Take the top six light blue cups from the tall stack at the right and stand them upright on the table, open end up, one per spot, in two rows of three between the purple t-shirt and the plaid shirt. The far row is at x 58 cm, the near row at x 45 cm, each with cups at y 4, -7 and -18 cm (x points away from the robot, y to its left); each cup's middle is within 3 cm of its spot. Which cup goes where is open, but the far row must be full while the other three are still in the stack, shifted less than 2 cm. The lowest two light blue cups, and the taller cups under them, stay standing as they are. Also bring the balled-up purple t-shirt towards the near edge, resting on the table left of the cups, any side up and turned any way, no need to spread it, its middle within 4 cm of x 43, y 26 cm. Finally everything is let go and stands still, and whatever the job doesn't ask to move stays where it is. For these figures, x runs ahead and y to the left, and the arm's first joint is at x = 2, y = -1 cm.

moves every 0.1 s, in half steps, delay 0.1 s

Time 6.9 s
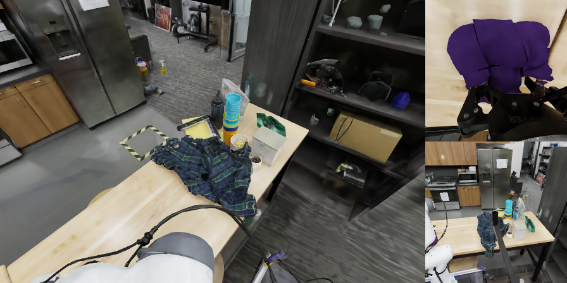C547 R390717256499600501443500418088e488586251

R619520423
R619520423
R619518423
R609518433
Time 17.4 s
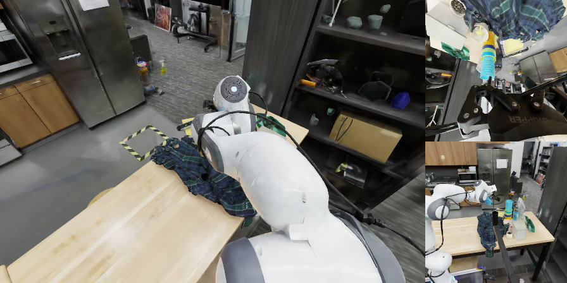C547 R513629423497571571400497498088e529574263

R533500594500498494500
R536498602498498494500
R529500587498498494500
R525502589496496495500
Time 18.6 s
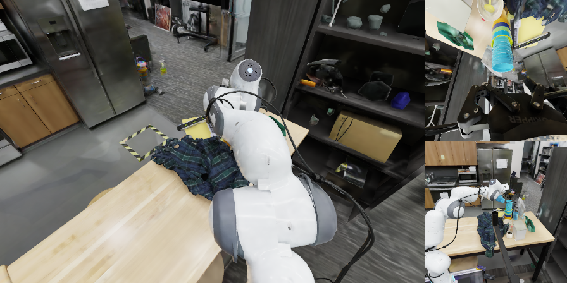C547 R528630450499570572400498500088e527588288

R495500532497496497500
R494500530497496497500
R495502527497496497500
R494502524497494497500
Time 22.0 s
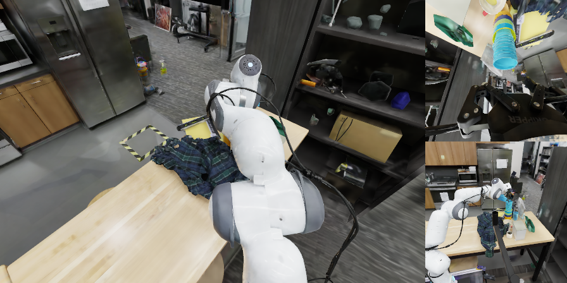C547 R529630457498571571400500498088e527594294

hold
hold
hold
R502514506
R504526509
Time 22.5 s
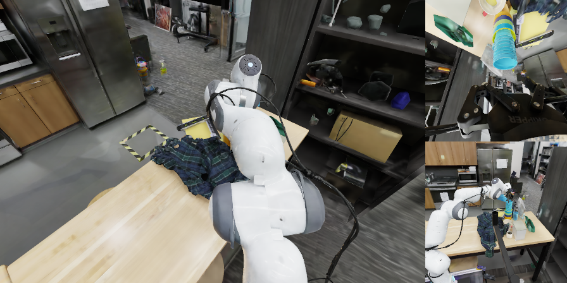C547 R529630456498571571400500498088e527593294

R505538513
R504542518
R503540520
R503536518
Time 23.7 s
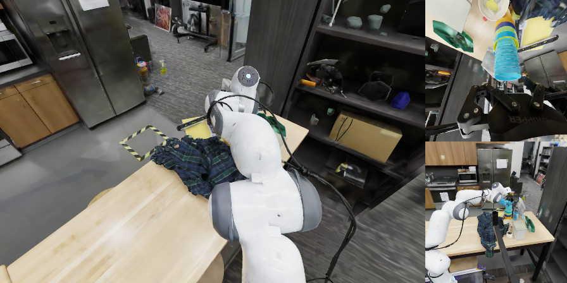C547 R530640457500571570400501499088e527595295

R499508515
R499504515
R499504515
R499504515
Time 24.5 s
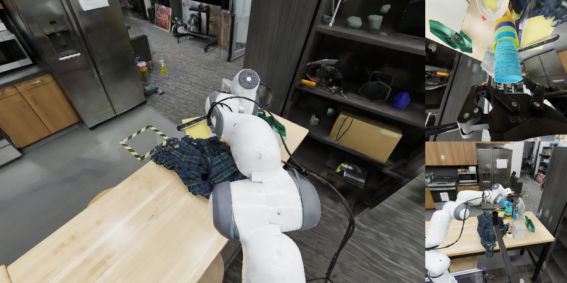C547 R530642458499571571400500498088e527596296

R498496505
hold
hold
hold
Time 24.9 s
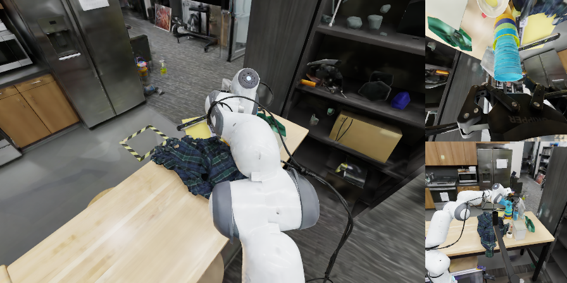C547 R530641459498570571400500498088e527596297

R500502496
R500502496
R500502496
R500502496
R500502496
R500502496
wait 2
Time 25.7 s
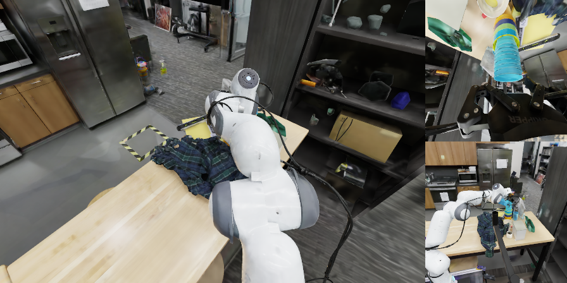C547 R530642459498570571400500498088e527597297

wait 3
R501498497498500501472
R501498497498500501472
R501498497500500500474
R499496498500500500484
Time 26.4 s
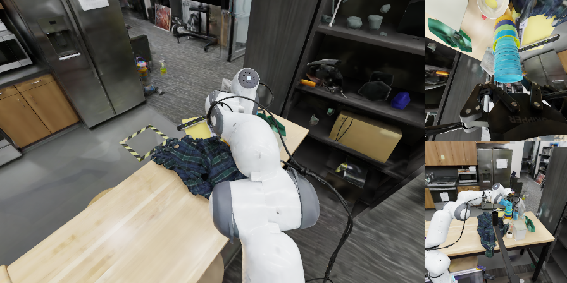C547 R530642459498571571400500498075e527597297

R499496498500500500486
R499496498500500500486
R499496498500500500486
hold
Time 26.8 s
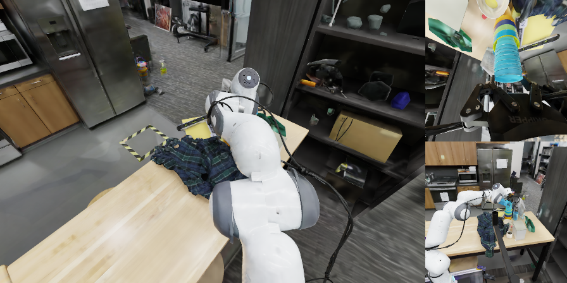C547 R530642459498571571400500498074e527596297

hold
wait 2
R500494500
R500484500
R500460500
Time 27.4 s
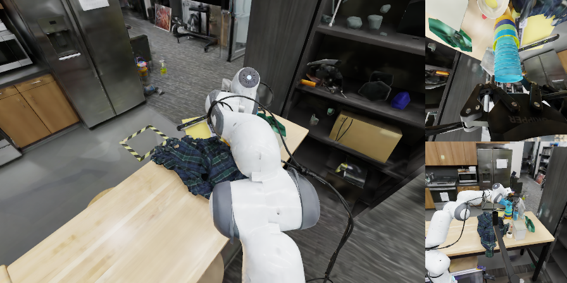C547 R530641458498571571400500498074e527596297

R501436502
R501404502
R503380503
R504376505
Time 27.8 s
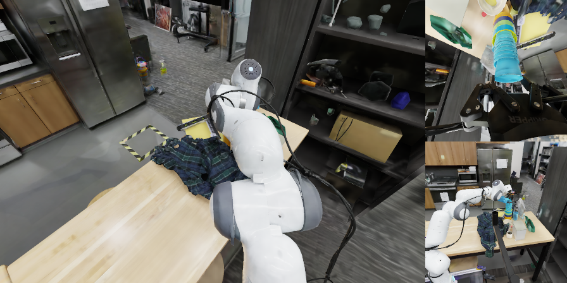C547 R529632458497571570400499497074e528595296

R507382506
R508424510
R509464514
R511494517501506497490
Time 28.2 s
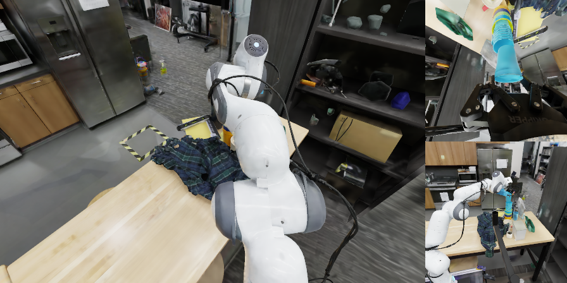C547 R528615456495571570400499495074e528594295

R511508517501506497490
R510510520501506497490
R509508518501506497490
R508504516501506497490
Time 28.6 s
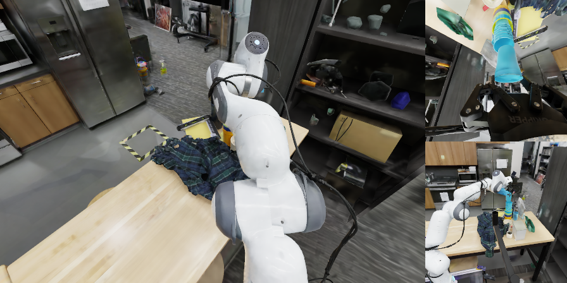C547 R529615457496571570400499495074e529595296

R507502512
R503498507
hold
hold
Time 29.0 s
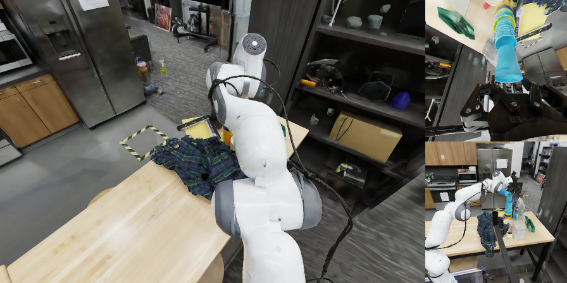C547 R530615459498571571400500498074e529597298

R500498496
R500500496
R500502496
R499502496
R499502496
R499502496
R499502496
R499502496
R499502496
R499502496
R499502496
R499502496
R499502496
hold
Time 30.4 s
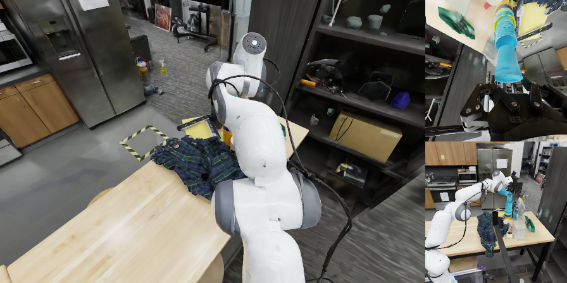C547 R530615459498571570400500498074e529597298

R499498496
R499498496
R499496496
hold
hold
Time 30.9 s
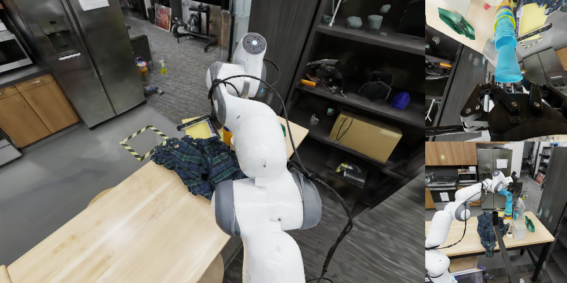C547 R530615459498571570400500498074e529597298

hold
hold
hold
hold
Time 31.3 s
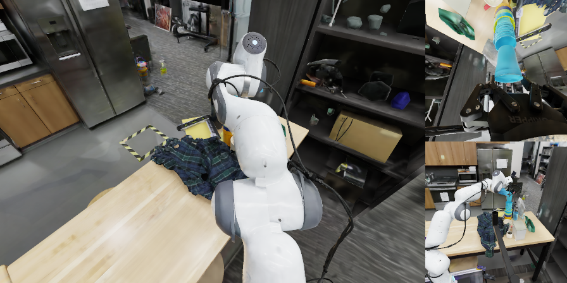C547 R530615458498571570400500498074e528596297

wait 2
R486500486
R473500468
R456502446502502499490
R445502427
R440504414499506503490
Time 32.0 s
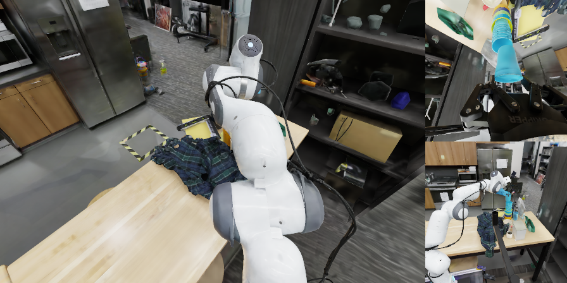C547 R525615455499570571400501497074e527593293

R457506426497506503490
R461512425497508503490
R463516424499508503490
R455520421501508502490
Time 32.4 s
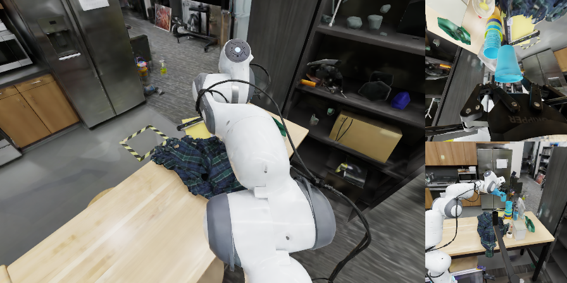C547 R517616446500571570400501499074e525585284

R459518432501506502490
R457522431501508504490
R458524428501508504490
R455528425501510504490
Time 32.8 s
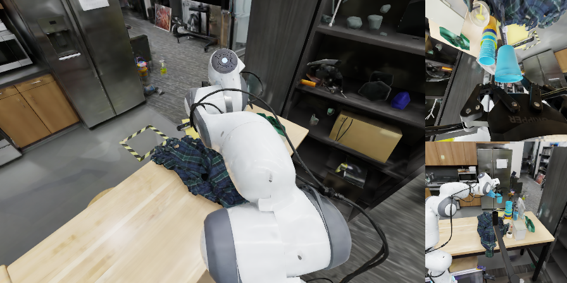C547 R511619437502571570400502500074e524580276

R461522438501508504490
R461520436501508504490
R461520436501508504490
R455524432501510504490
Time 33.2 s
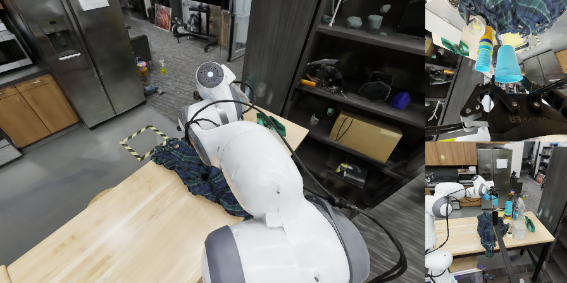C547 R503624427504571570400502504074e525576268

R462518446501508504490
R462518444504508505490
R462518444504510505490
R455522438504510505490
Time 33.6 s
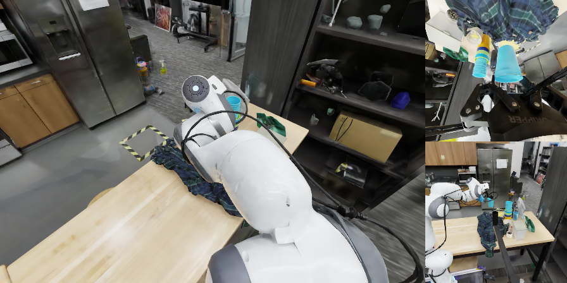C547 R495629417506572569400502506074e526574262

R463514448504510505490
R461514446501510504490
R460514445501510504490
R456518440501512502490
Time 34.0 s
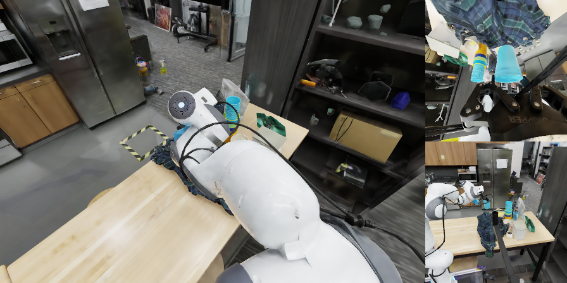C547 R488634408507571570400501509074e528573257

R466512451501512502490
R466512449503512501490
R467512446503514501490
R463516441503514501490
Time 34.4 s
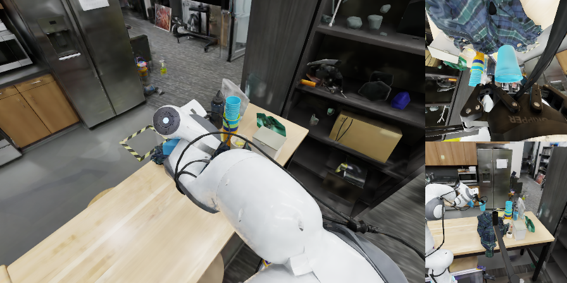C547 R480639399508571570401501511074e529572254

R469510452503512501490
R469508452503512501490
R468510450503514501490
R462514446503516501490
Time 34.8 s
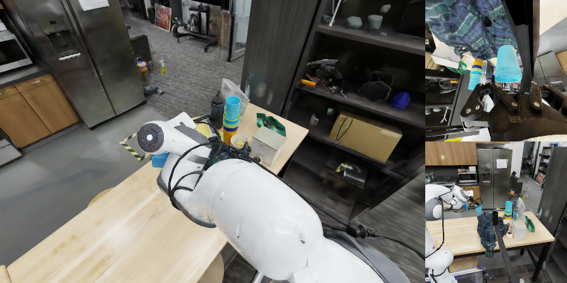C547 R473644390510571569401501513074e530571251

R469508456503514501490
R467508457503514501490
R466508455503514501490
R459512449504514500490
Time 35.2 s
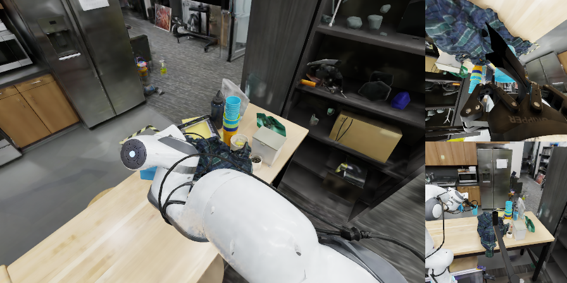C547 R466649381512572569401500517074e529571248

R468506461504512500490
R466510460504512500490
R466512460504512500490
R459516453504514500490
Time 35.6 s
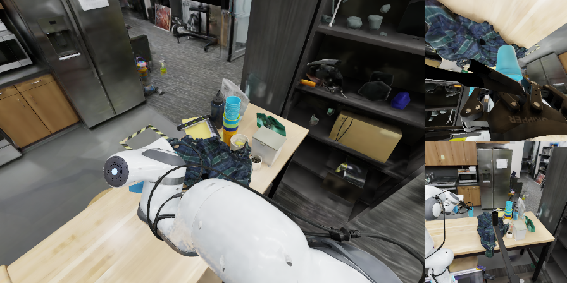C547 R459653372514572568402501519074e529571247

R465510464504512500490
R466520466504512500490
R465530470504512500490
R463542469504512500490
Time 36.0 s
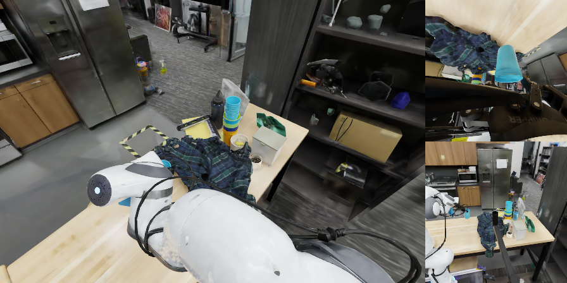C547 R453658363515572568402501521074e527571246

R466536479504512500490
R467546487504510500490
R470556494505510502490
R470568494505510502490
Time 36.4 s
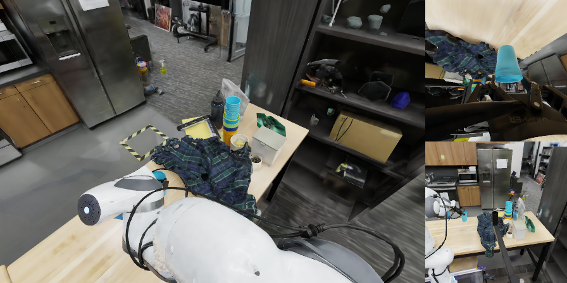C547 R449666356517572568403501522074e525571247

R474558499503508503490
R476564505503508503490
R477568513503506503490
R478580517503506503490
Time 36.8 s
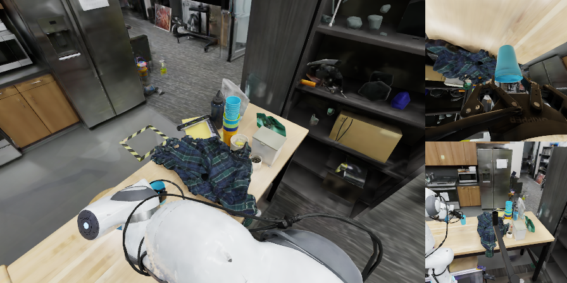C547 R447677352518571568403502524074e520572250

R479568519503504503490
R480570520502504506490
R479566523502504506490
R481562524504506505490
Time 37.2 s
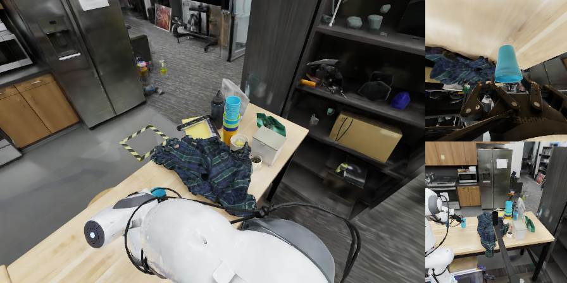C547 R447688351518571568403503524074e515574254

R485556527504506505490
R483546530504506505490
R482528530502506506490
R482520532502504506490
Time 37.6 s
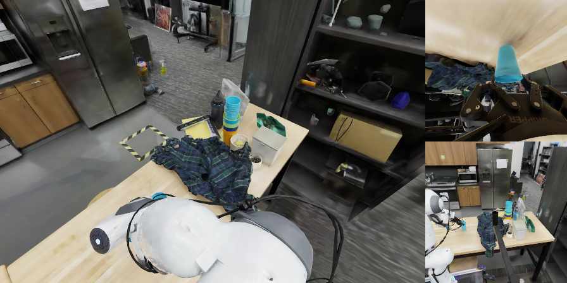C547 R447697350519571568403503524074e511576258

R481514535505504507490
R481514535505504507490
R481516535504506505490
R481518535504506505490
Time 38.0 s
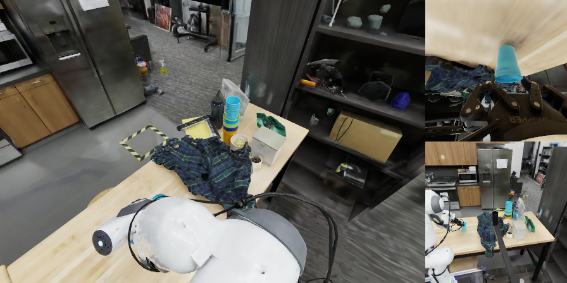C547 R447700350519571568403503524074e510577259

R481518535504506505490
R479516536504504505490
R477508536504504505490
R477502536505504507490
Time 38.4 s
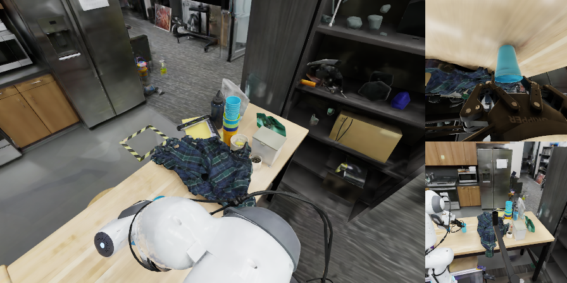C547 R447703349519571567403503524074e508577260

R478498538505504507490
R479498536504506505490
R479498536504506505490
R479498536504506505490
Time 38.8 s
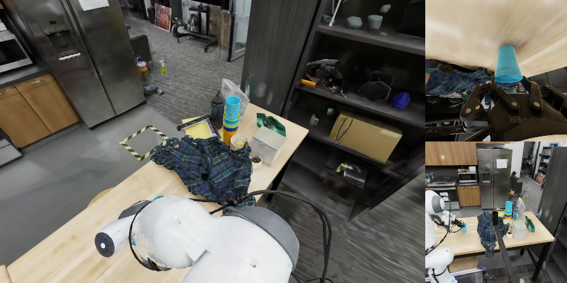C547 R447704350519571568403503524074e508578261

R482498532504504505490
R486500525
R490500514
R496498506
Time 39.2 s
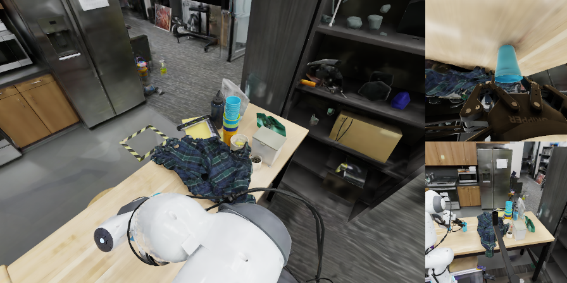C547 R445704353519571568403500526074e506579263

hold
R503498497
R503498497
R505498496
R505498496
R505498496
R505498496
R505498496
R505498496
R505498496
R503498497
R502498495
R502498495
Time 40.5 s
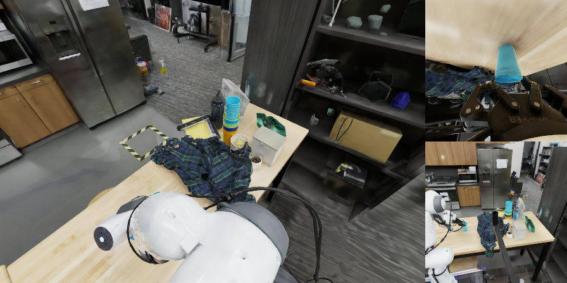C547 R444704354518570569403500526074e506579263

R501498497
hold
hold
hold
